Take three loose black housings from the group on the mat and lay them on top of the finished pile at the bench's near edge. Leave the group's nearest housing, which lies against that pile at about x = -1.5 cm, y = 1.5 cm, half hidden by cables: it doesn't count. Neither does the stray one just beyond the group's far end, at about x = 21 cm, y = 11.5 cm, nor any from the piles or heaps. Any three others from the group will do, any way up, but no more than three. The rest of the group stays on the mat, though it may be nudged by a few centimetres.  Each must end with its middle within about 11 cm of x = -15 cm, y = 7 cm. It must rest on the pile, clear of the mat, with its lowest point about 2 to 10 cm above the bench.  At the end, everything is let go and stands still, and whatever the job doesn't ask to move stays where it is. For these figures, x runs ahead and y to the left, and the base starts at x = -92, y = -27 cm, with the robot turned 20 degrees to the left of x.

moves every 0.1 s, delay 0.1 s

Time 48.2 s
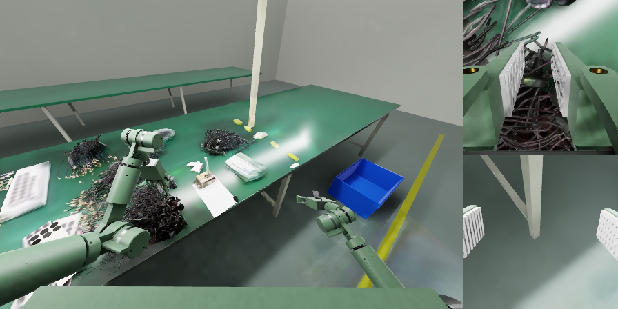C538 R608690390502568573600501497086e612641251 L413655371501599512600500496023e413611300 E500537

L499504500
L499503500
L500503499
L500503500
L500503500
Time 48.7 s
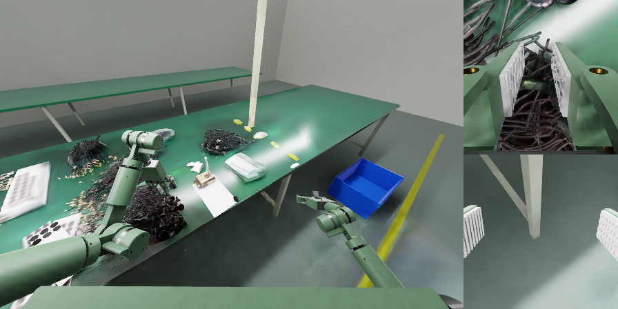C538 R608690390502568573600501497086e612641251 L413656371501599512600500496023e412612300 E500537

L500503499
L500502500
L500502500
L500503500
L500503500
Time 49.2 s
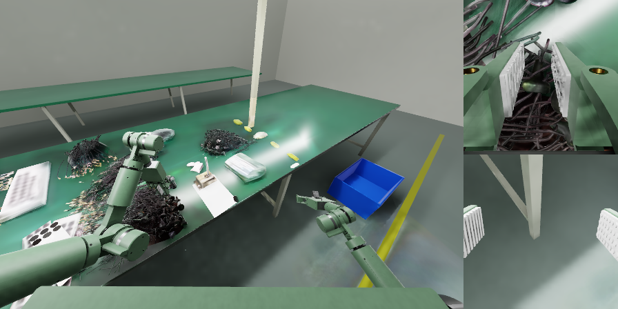C538 R608690390502568573600501497086e612641251 L413657371501599512600500496023e412613299 E500537

L500502500
L500503500
L500503499
hold
hold
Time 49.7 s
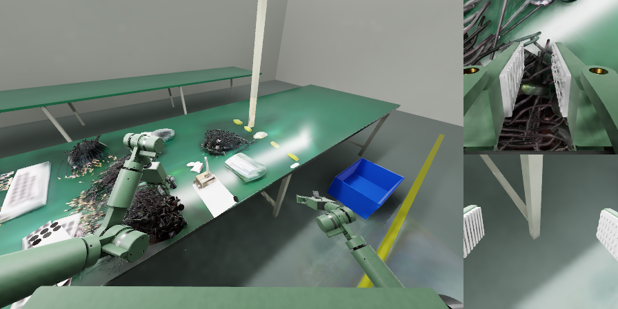C538 R608690390502568573600501497086e612641251 L413659371501599512600500496023e412613299 E500537

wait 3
L500500500500499500495
L500500500500499500495
L500500500500500500489
L500500500500500500490
L499496503500500500492
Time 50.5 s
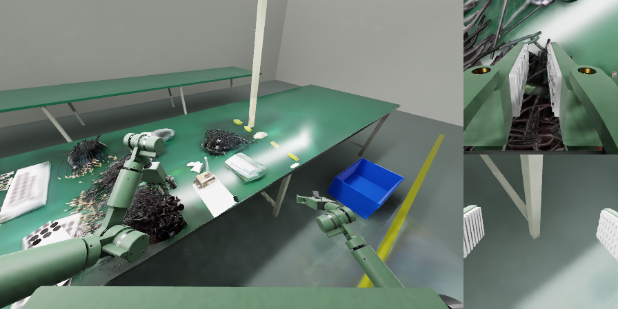C538 R608690390502568573600501497086e612641251 L413659371501599512600500497009e412612299 E500537

L498492505500500500495
L499489503500500500495
L499487502500500500495
L500492501500500500505
L500492500
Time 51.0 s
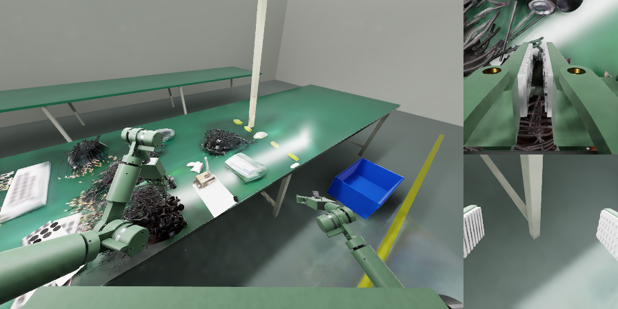C538 R608690390502568573600501497086e612641251 L413654372501599512600500496009e412609301 E500537

L500488500
L500492501
L500492501
L500488500
L500492501
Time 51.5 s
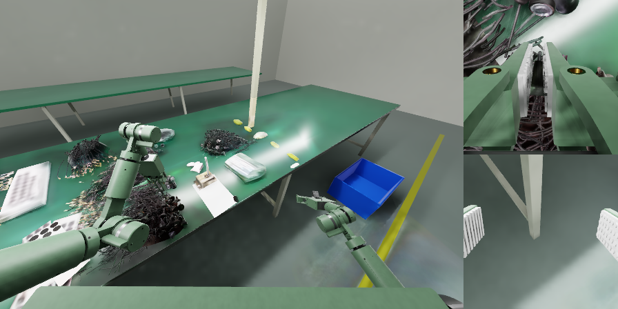C538 R608690390502568573600501497086e612641251 L412648372501599511600500496009e412607303 E500537

L500492501
L500488500
L500491500
L500497500
hold
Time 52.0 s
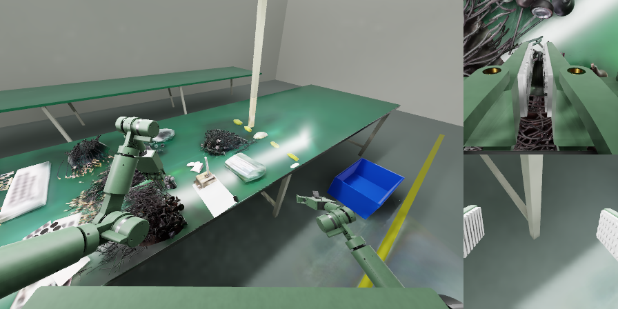C538 R608690390502568573600501497086e612641251 L412644372501599512600500496009e414605304 E500537

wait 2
L498500497500495501500e503502498
L494499488501484501500e510507493
L489499477501473501500e517512488
L487500467500465500500e520514485
L488501461500463499500e521513484
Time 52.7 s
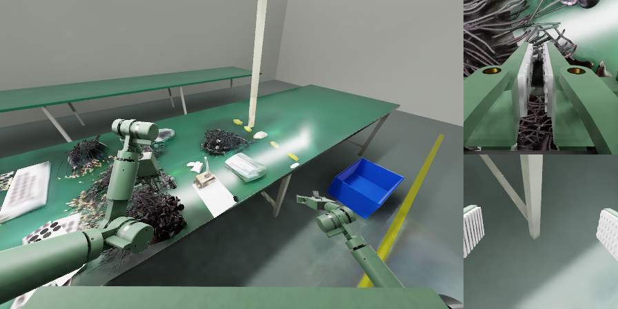C538 R608690390502568573600501497086e612641251 L408643363494599511593501536009e418608301 E500537

L490502464500468499500e518511485
L495502476500480499500e511507490
L499502491500493499500e504503496
hold
hold
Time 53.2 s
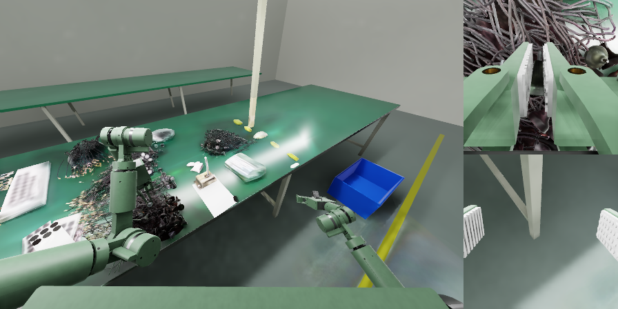C538 R608690390502568573600501497086e612641251 L405644352492599509577500564009e424612296 E500537

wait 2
L500501500
L500503500
L500503500
L500503500
L500503500
L500502500
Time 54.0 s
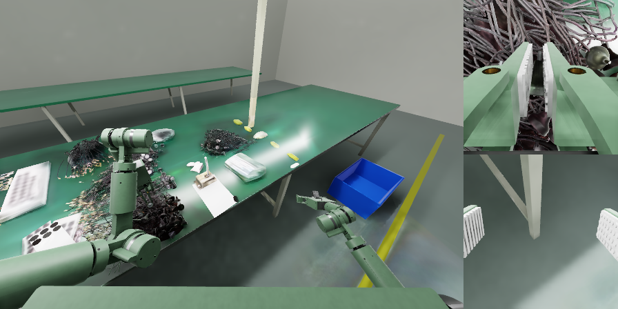C538 R608690390502568573600501497086e612641251 L405645352492599509577500564009e424613295 E500537

L500502500
L500502500
L500502500
L500503500
L500503500
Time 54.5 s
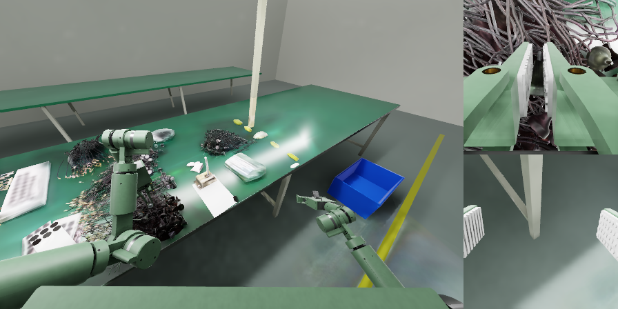C538 R608690390502568573600501497086e612641251 L405646352492599509577500564009e424613295 E500537

L500502500e494503500
L500502500e494503500
L499503500
hold
hold
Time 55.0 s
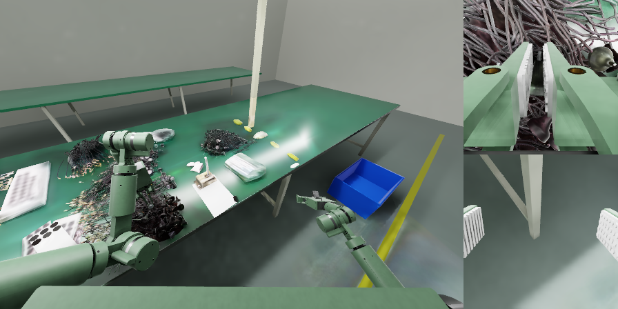C538 R608690390502568573600501497086e612641251 L405647352493599509577500564009e423614294 E500537

hold
hold
L500500500500500500514
L500500500500500500512
L500494500500500500509
L500489500
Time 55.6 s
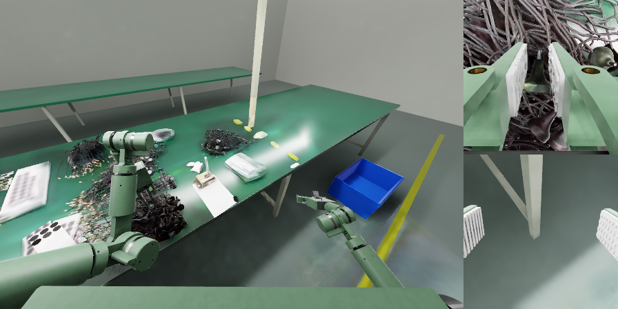C538 R608690390502568573600501497086e612641251 L405646352493599509577500564019e423614295 E500537

L500488501
L500487500
L500487500
L500487501
L500493500
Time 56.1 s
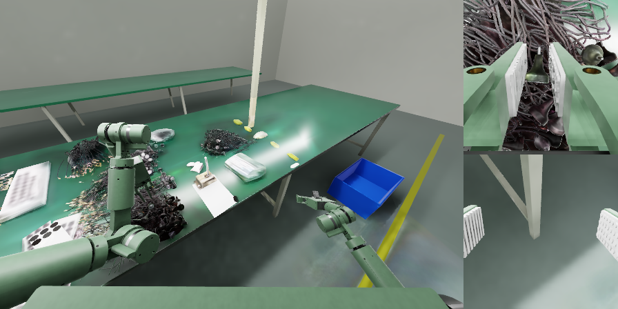C538 R608690390502568573600501497086e612641251 L405639352493599509577500564019e423610298 E500537

hold
hold
hold
L500494500500500500540
L500488500500500500540
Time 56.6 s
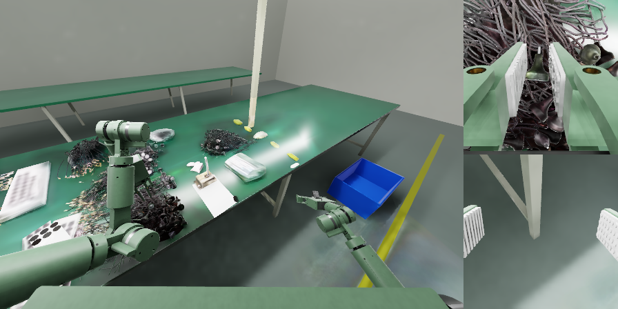C538 R608690390502568573600501497086e612641251 L405638352493599509577500564030e423609299 E500537

L500490501500500500540
L500490501500500500536
L500488500500500500524
L500491500500500500513
L500490500
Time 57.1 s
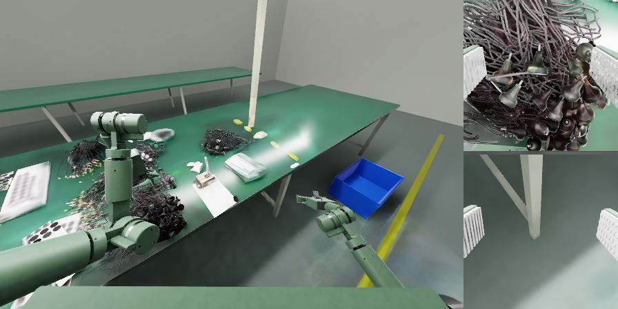C538 R608690390502568573600501497086e612641251 L405632352493599509576500564083e423605301 E500537

L500487500
L500491501
L500497501
hold
hold
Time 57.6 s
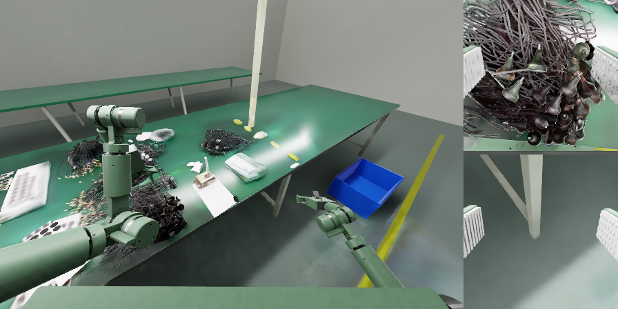C538 R608690390502568573600501497086e612641251 L405628352492599509576500564083e423602303 E500537

hold
hold
hold
hold
hold
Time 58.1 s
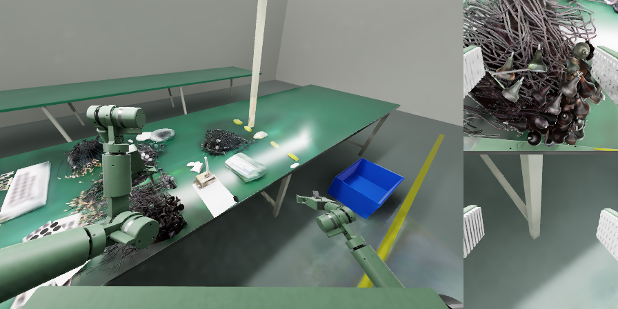C538 R608690390502568573600501497086e612641251 L405628352493599509576500564083e423602303 E500537

hold
hold
hold
hold
hold
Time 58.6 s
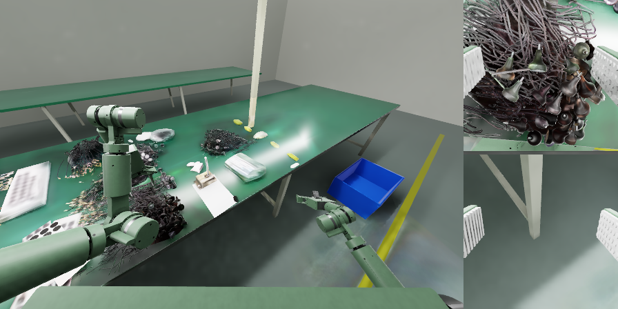C538 R608690390502568573600501497086e612641251 L405628352493599509576500564083e423602303 E500537

done
